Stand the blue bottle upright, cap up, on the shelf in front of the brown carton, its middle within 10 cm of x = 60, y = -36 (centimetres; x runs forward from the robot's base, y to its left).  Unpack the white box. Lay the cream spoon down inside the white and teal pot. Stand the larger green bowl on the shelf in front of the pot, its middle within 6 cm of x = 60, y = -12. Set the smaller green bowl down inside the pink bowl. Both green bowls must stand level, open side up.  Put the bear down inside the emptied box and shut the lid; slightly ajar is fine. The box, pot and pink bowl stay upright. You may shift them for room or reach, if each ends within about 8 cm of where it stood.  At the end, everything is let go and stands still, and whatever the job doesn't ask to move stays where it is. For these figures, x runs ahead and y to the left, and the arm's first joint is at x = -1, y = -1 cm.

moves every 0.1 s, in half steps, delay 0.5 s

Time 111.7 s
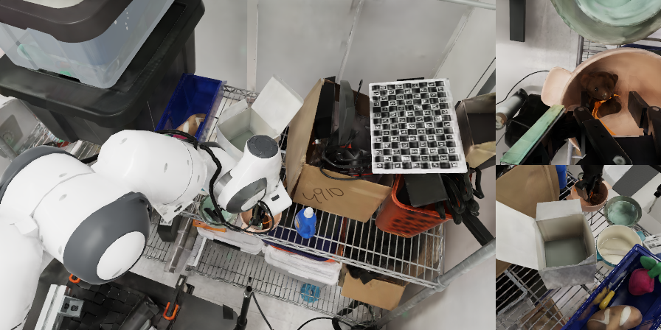C557 R511753368500600499519501598047e445612306

R501528507
R501528507
R501528507
R501528507
R501528507
R499510502
R498490499
R497488492
R495488484
R493496483
R491506482
R491512486
R492516494
R496516500
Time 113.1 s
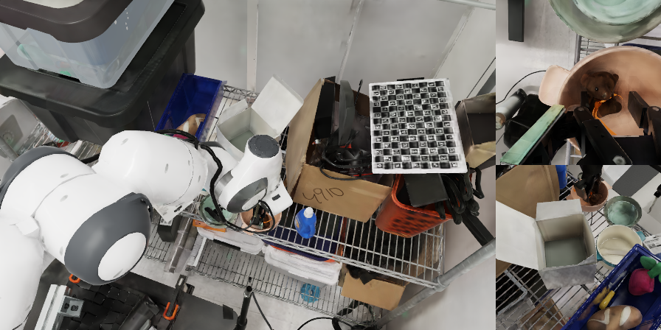C557 R511752368500600499520501598047e445613306

R497518505
R500514504
R502508505
R503506504
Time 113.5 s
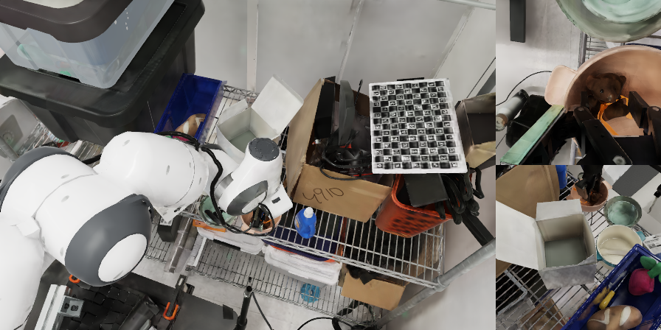C557 R511754367500600499520501598047e445613305

R503504504
R503504504
R503504504
R503504504
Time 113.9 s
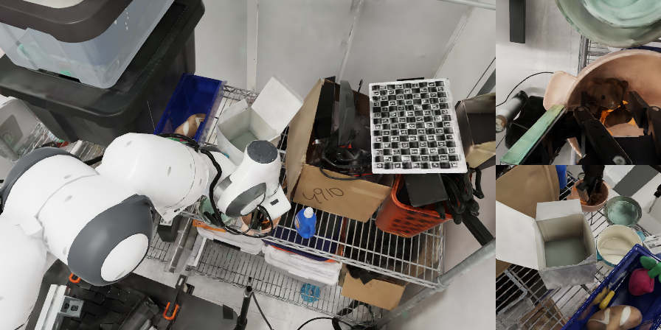C557 R510755367500600499520501598047e446613306

R504504502
hold
hold
hold
hold
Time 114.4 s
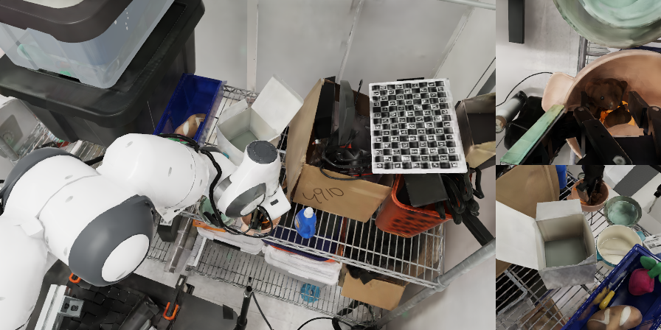C557 R510756367500600499520501598047e446614306

hold
hold
R501500498500500500460
R501500498500500500460
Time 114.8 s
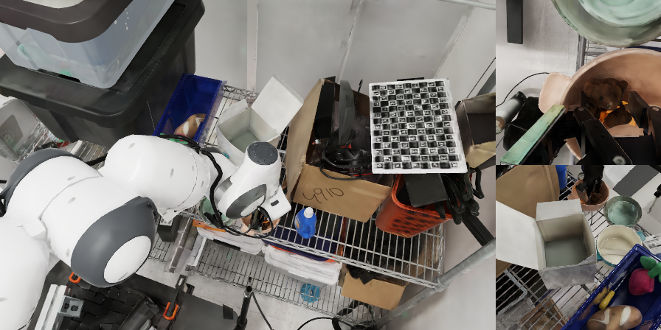C557 R510756367500600500520500598047e446614306

R501500498500500500460
R500500500500500500460
R500498500500500500461
R500498500500500500462
R500498500500500500462
hold
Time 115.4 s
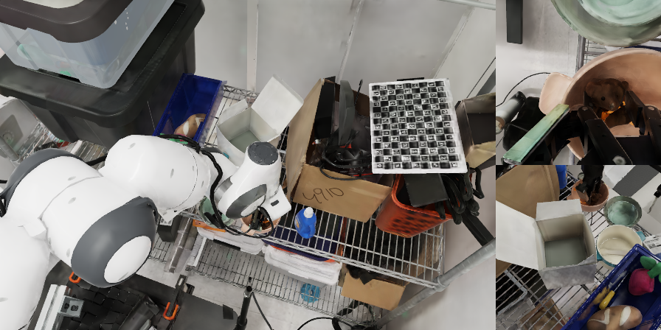C557 R510756367500600500520500598039e446614306

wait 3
R500470500
R498442499
R499394497
R495352493
R485324494496494503490
R478314495495488502490
R468330519496466498490
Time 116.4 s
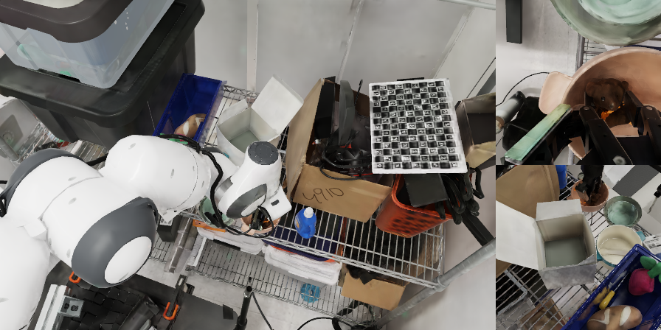C557 R511755368500600501520499598038e446612305

R460350543497446496490
R453380570496432494490
R453400593496426494490
R456434617496432494490
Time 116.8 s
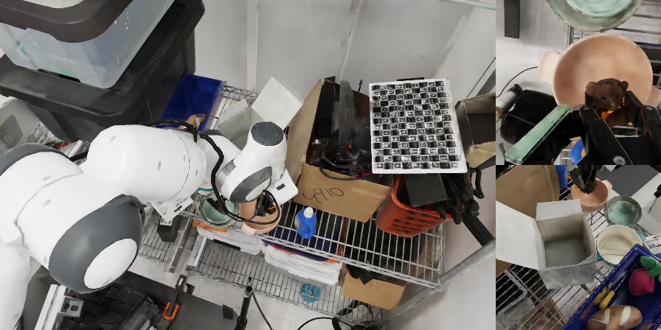C557 R514734372502600502517498599038e443604301

R459460632496440494490
R464492648496448495490
R470518660496454495490
R475532663496460495490
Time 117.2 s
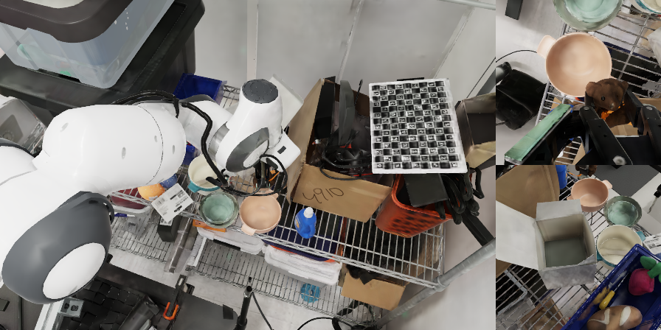C557 R511715380505600503491497600038e438596297

R478538662496462495490
R483532638497470496490
R488526615497476496490
R495518576498484499490
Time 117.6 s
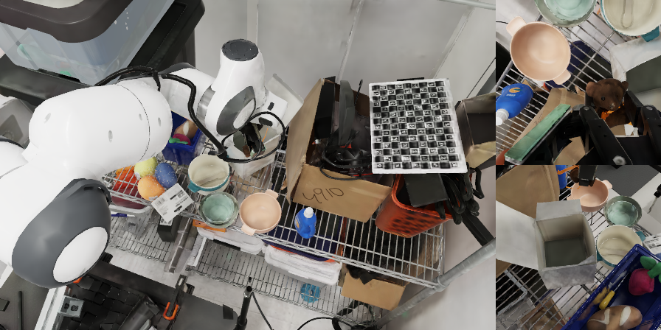C557 R503706402507600506459498591038e437602303

R499510546498490499490
R498504526498494499490
R494500515
R489500508
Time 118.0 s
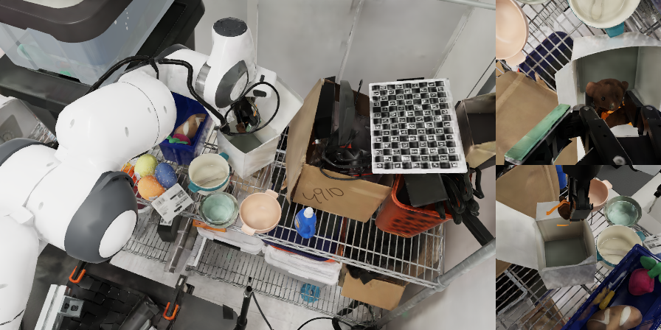C557 R500710421508599506445499583038e438617312

R488500505
R487502504
R489502503
R493502501
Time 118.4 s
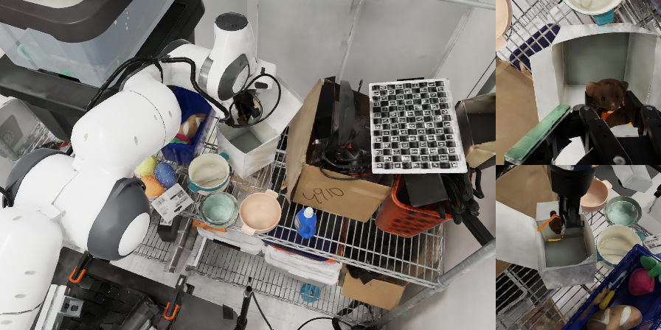C557 R501712426508599507442499582038e439627316

hold
R504500497
R504500497
hold
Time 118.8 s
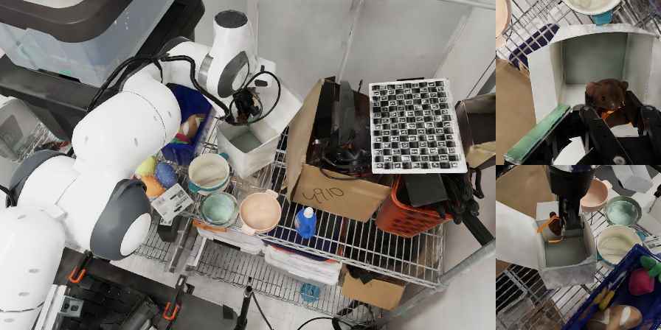C557 R499711427508599506441499581038e439629317

hold
hold
hold
hold
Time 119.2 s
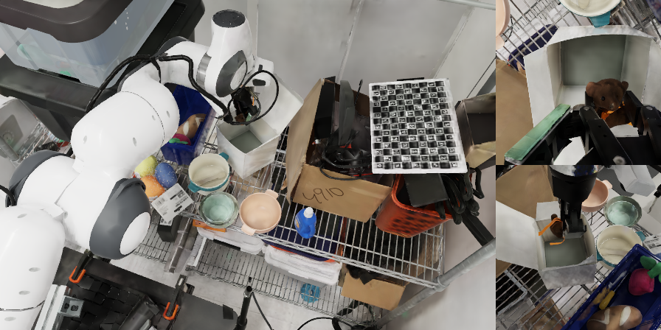C557 R499712427508599506441500581038e439629317

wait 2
R504526500502500496490
R508554502505500494490
R510600503507500490490
R510636503508500488490
R506644501506500492490
R504636500504502493490
R504602502505502496490
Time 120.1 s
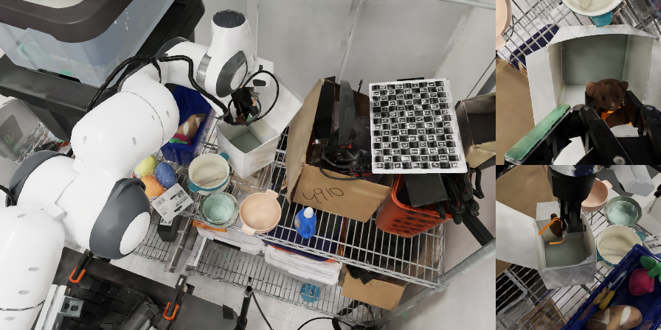C557 R500713427509599506441500581038e439631317

R506570505505504496490
R508538511505504496490
R509520514505504496490
R509506514505504496490
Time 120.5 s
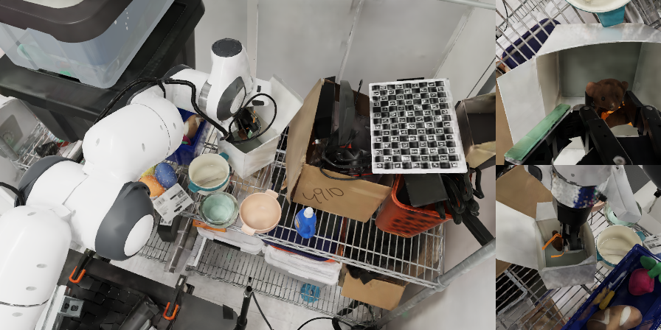C557 R500734427512599508440500580038e439636318

R507502513505504496490
R506500510505504496490
R504500509505504496490
R505500507504504497490
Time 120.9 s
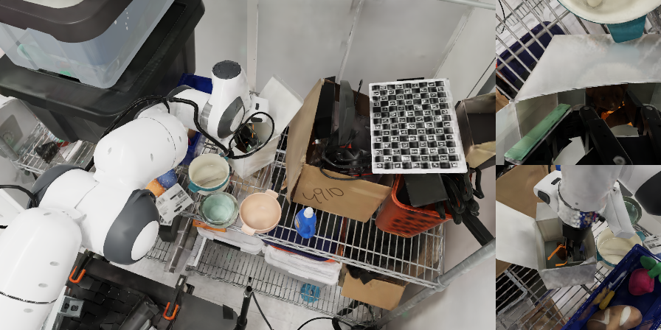C557 R500744426512599508440501580038e439642319

R505500507504504497490
R504500506504504497490
R502500505
hold
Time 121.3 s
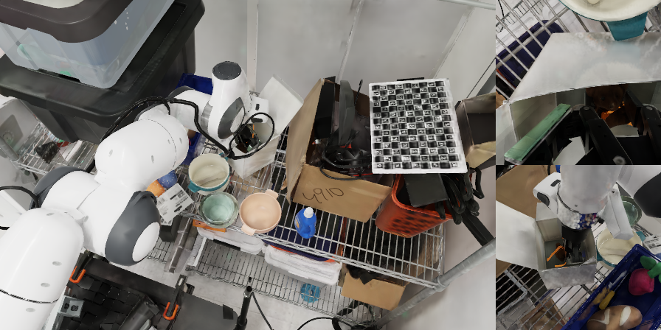C557 R500744426512599509440500580038e439643319

hold
hold
hold
hold
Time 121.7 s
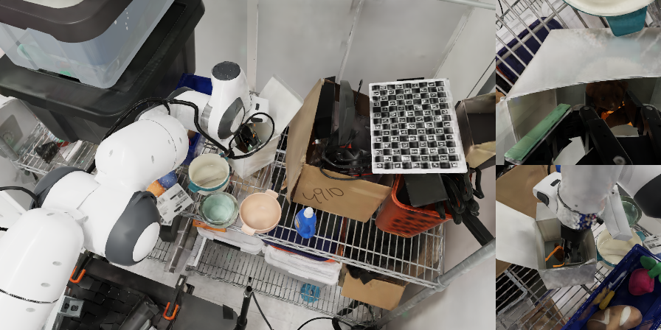C557 R501744427514599510441500580038e439644319

hold
hold
hold
hold
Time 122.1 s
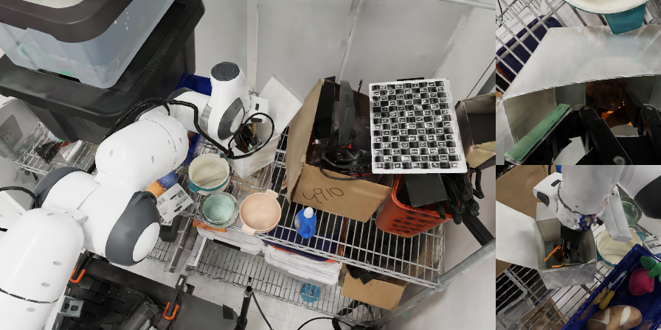C557 R501744428514598510441500581038e439644319

hold
hold
hold
hold
hold
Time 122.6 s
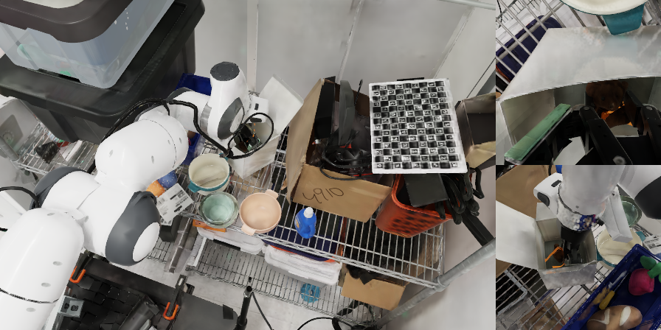C557 R501745428514598510441500581038e439644319

R501498498500500500514
R501498498500500500507
R501498498500500500507
hold
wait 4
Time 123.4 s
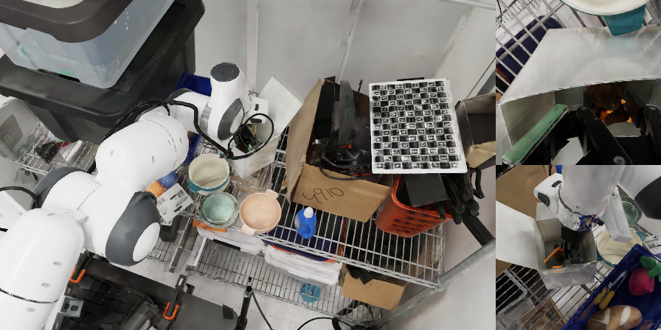C557 R501745428514598510441500581045e439644319

hold
hold
hold
R500468500
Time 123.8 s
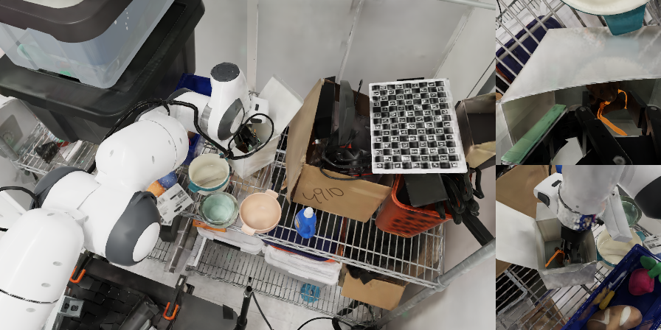C557 R501744428514598510441500581045e439643319

R500436500
R500386500
R497348496
R496350487
R494364477497500505500
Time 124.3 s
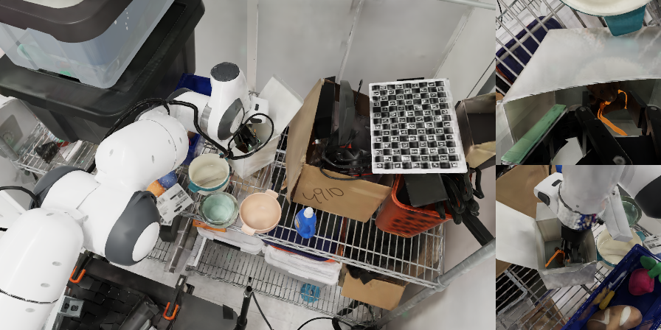C557 R501744427514598510441500581045e439642319

R504410448509496514522
R514450424519492519522
R523482406530490524539
R525498398535488525530
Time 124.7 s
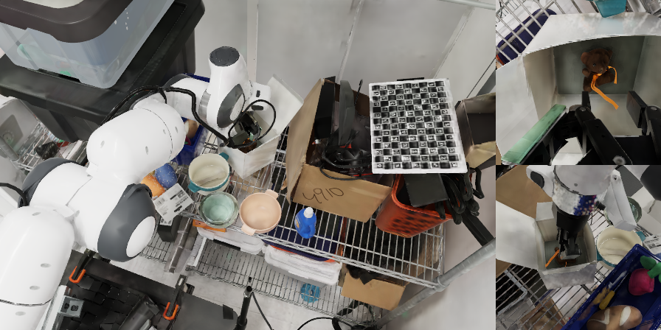C557 R502729430515598513441499581045e439634318

R510520420528490521524
R493538447520492515515
R481552481512496508506
R477560506507496504500
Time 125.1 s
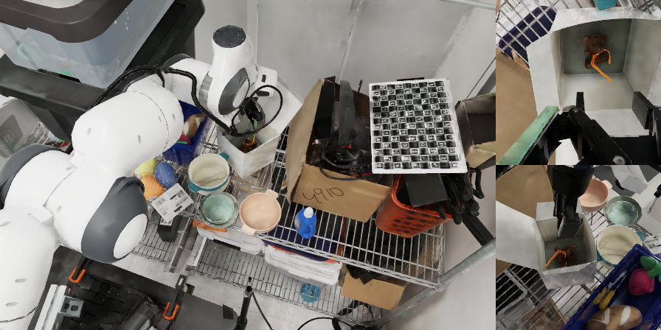C557 R506713424510597521441489580064e442618311

R475534527507498504500
R480508544509498505500
R482494553512498506500
R481490560514498507500
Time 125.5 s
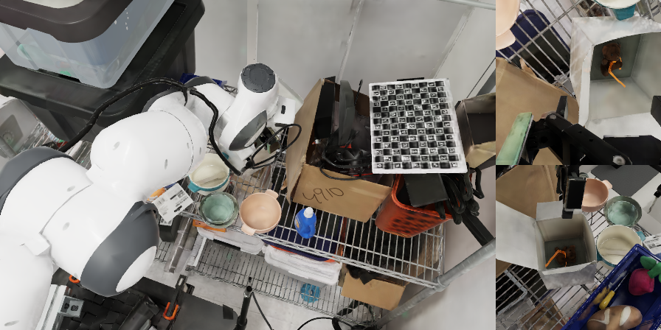C557 R508717414502595531439476576088e448610302

R479504559515498510500
R479520559515498510500
R479510563505500503500
R480494566496504495500
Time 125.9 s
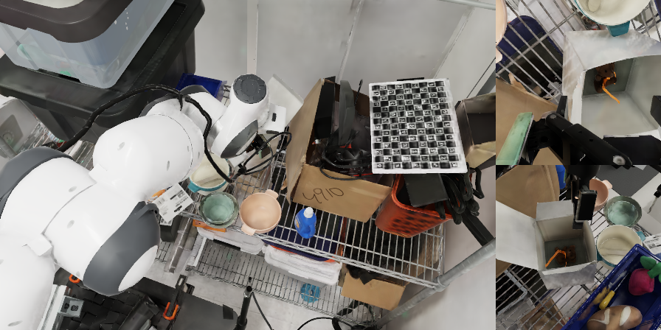C557 R502721415499594533438474574088e448610302

R480476570487508486500
R478464570478510482500
R478478565470512476500
R482494558465514473500
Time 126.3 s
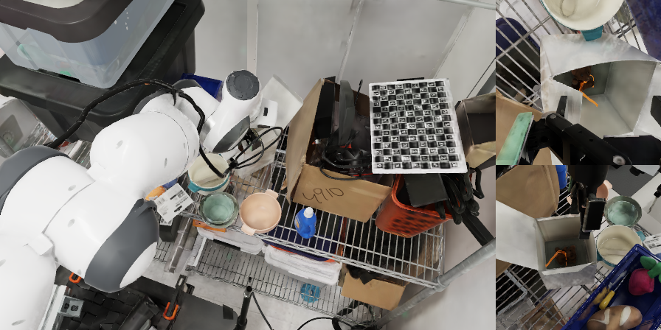C557 R494720422495593537438468572088e446611304

R491516549465514473500
R499532546468512475500
R510560537475510478500
R520578531481508481500
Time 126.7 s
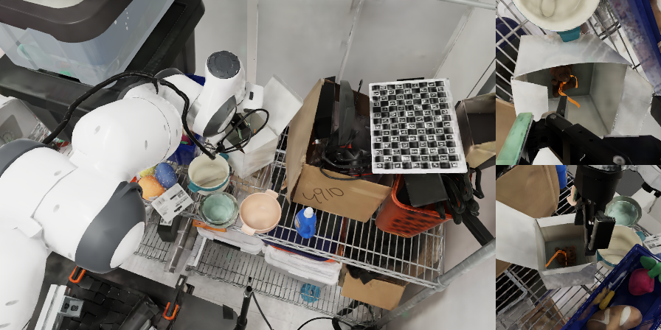C557 R487716430502596529438479575088e439613310

R527572518486506484500
R530554511491506486500
R533518497496504491500
R537488485
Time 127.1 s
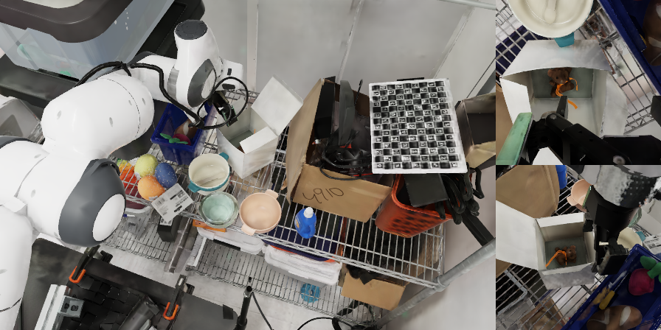C557 R482717433514598512440499580088e431620317

R540470475501502498500
R539464464
R542476454504498502500
R543490448505496503500
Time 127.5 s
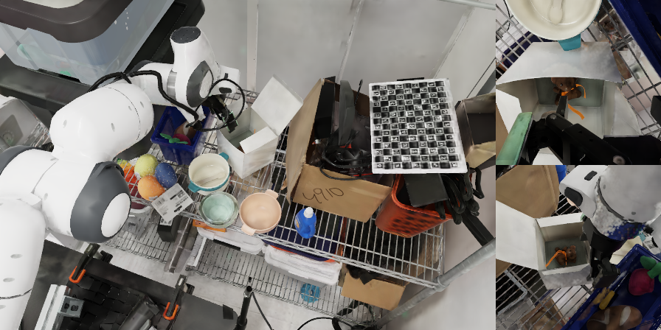C557 R485726433519598506442507581088e430628321

R534512457506494505500
R522526466507492508500
R508530480507492508500
R500528491507494508500
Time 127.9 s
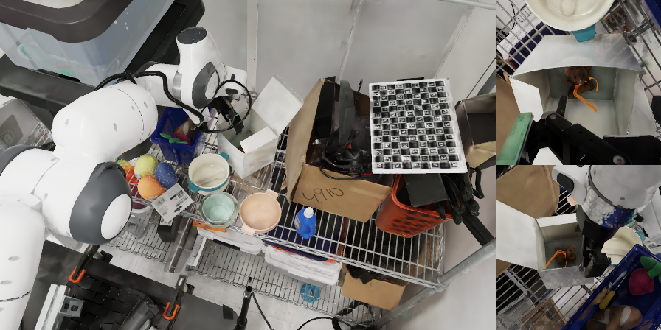C557 R491722429521598506444507583088e432625319

R496516498505496507500
R495508502504496506500
R495506502502496505500
R494506504502496505500
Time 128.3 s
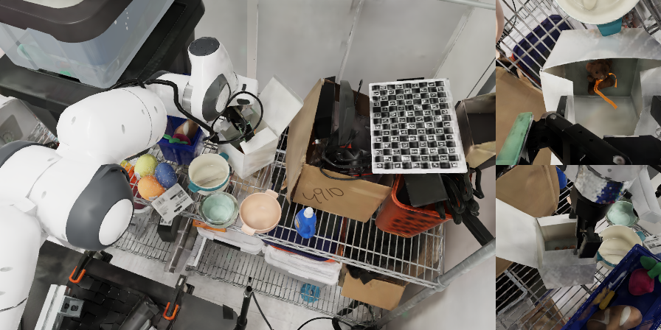C557 R497725423520598509443504582088e434620316

R494506504502496505500
R494506504502496505500
R496506503
R499506502
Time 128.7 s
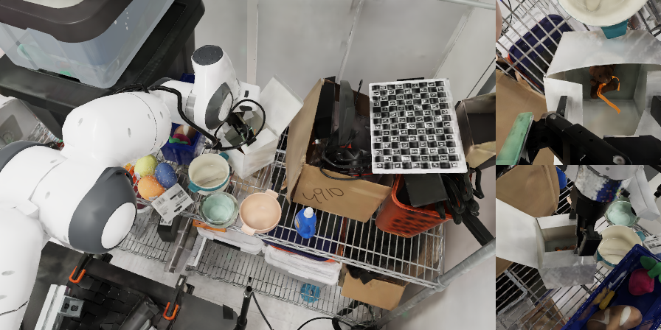C557 R497726423519598511442502582088e435620315

R501504503
R502504501
hold
hold
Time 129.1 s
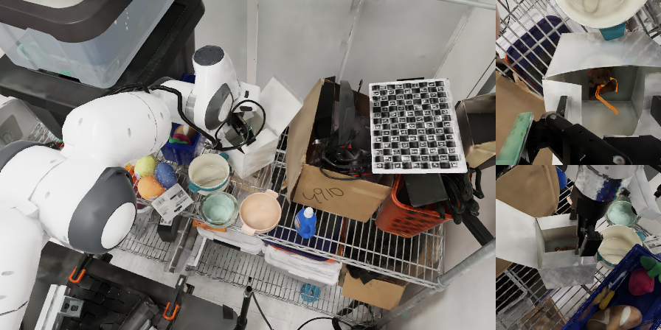C557 R496726423517598512441500581088e436620315

hold
hold
hold
hold
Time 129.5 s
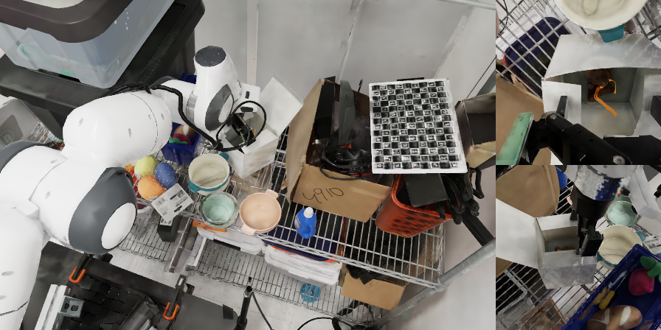C557 R496727423516598512441500581088e436619315

hold
R505476503502506501500
R507452504504510502500
R518436505512530506500
R529424504520550510500
R538424504527568514500
R542432501529578517500
R541440499531582518500
R538444497532584521500
R535446498532586521500
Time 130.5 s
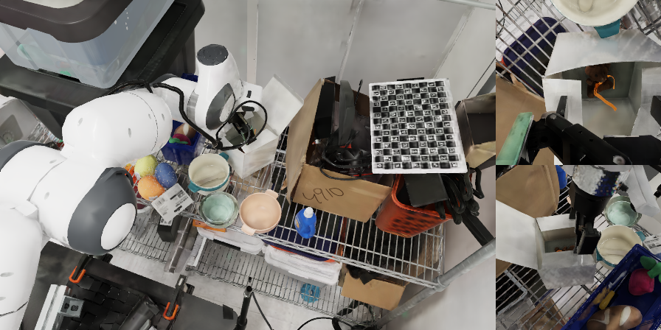C557 R497724424515598515446496584088e436619314

R534444499532586521500
R535446502532586521500
R538446504532586521500
R541450512532584521500
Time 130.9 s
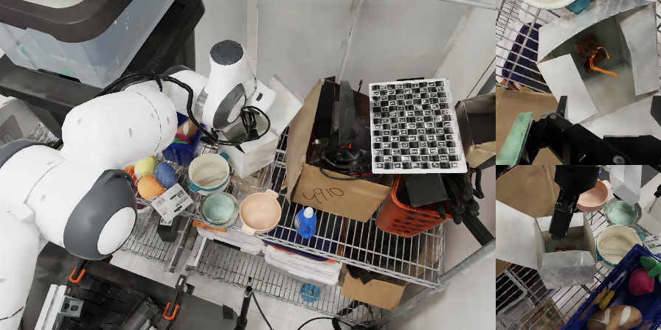C557 R506715425514596526485476596088e437615312

R545452518532584521500
R551460533532580521500
R558466545531578518500
R556476553527564514500
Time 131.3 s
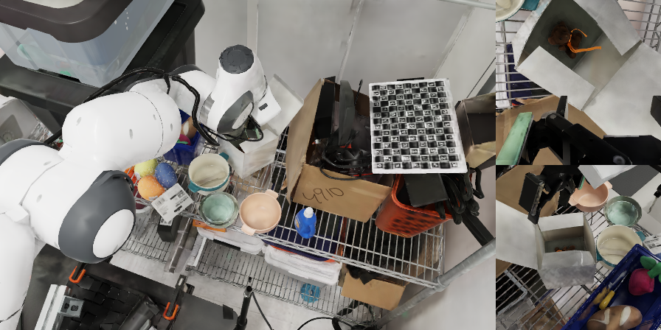C557 R512710426517592534523462590088e438614311

R550484557523554512500
R531492550517534506500
R516494540511520505500
R504492531505512503500
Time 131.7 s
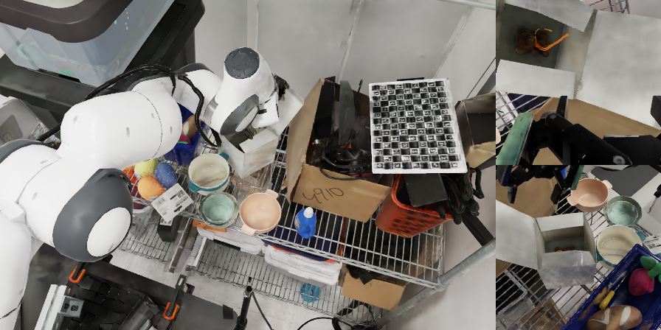C557 R520705427523588540560454566088e437614312

R499488524504508502500
R496486521502506501500
R495488518
R495492513
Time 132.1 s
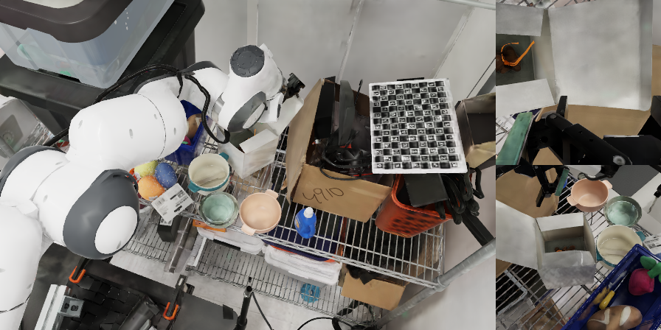C557 R528703431529586543575452545088e438620314

R496496507
hold
hold
R502502496
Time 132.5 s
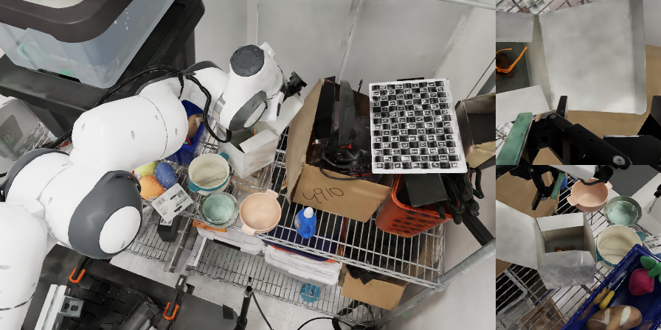C557 R528703434530585544577451542088e438623315

hold
hold
hold
hold
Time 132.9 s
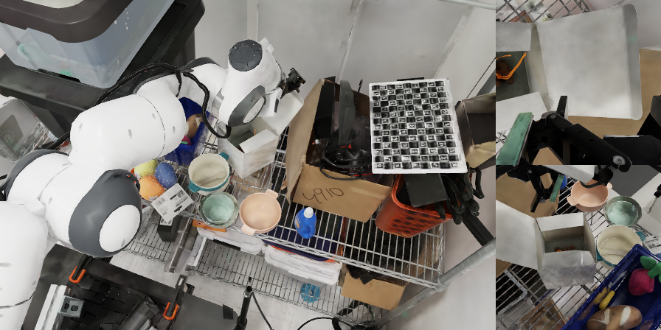C557 R528702435530585543577452541088e438624316

R512512511505498496500
R525526522510498494500
R531544532510498494500
R536556539510498494500
R528554537507498495500
R520544535506498496500
R504530522
R491516509502498501500
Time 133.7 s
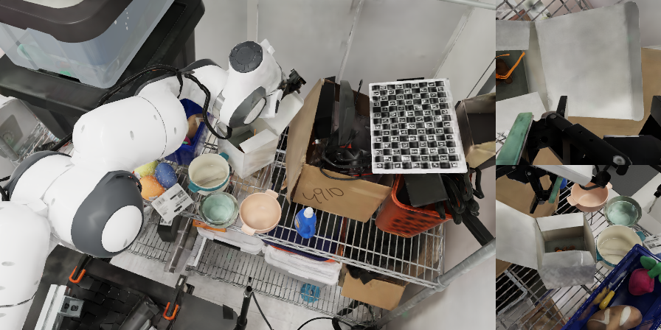C557 R529705436531584544577451541088e439628316

R482504495498498504500
R476496490495498504500
R470490480492498507500
R465484473488496510500
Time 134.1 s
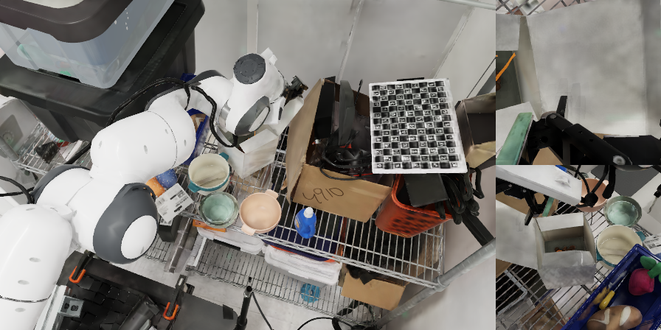C557 R531712439532583545576449541088e441637317

R461476467486496511500
R457474462483496511500
R454474458481494511500
R450476457482494509500
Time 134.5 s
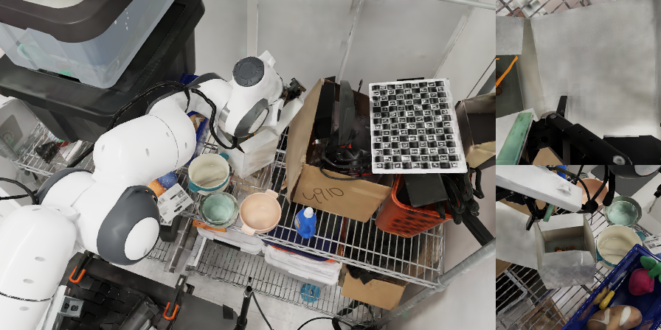C557 R530714440531584545576450541088e441639318

R448478453482494509500
R445480449484496510500
R443482444484496510500
R441484440484496510500
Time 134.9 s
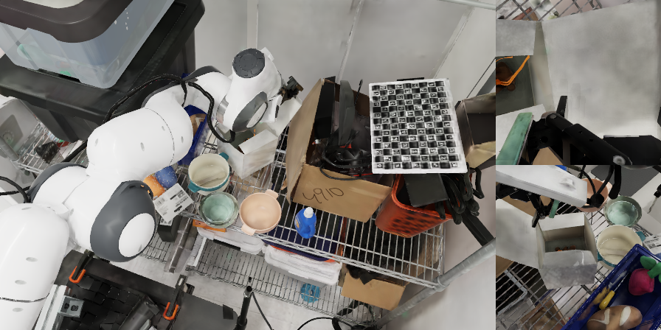C557 R527712437528587541578455544088e440635317

R438486437482496509500
R437488434483494507500
R434490432485496508500
R433494430485496508500
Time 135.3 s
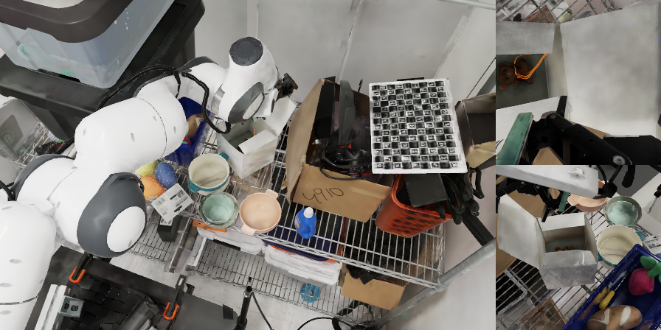C557 R521708434523591535579462548088e438627317

R425502423485496508500
R419508420487496507500
R415520420487496507500
R413530419488496505500
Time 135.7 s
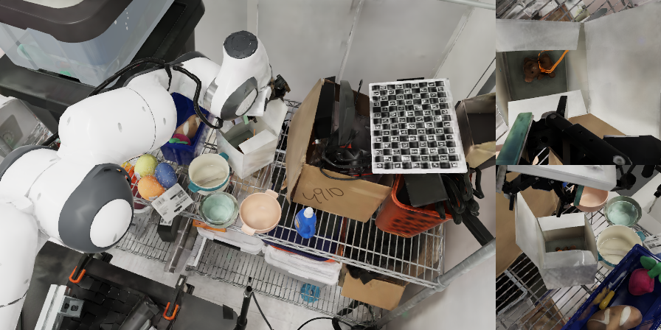C557 R514707429519594530580468551088e435619315

R421544426491496504500
R427554431491496504500
R441562440491496504500
R450566449492496503500
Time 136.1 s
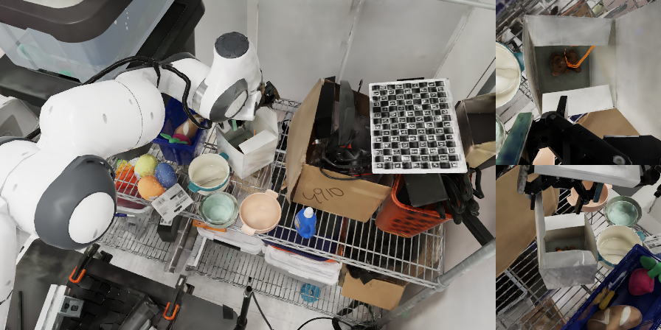C557 R505710422514596524581475553088e431612313

R462560465495498502500
R472554476496498503500
R480542487
R488534494
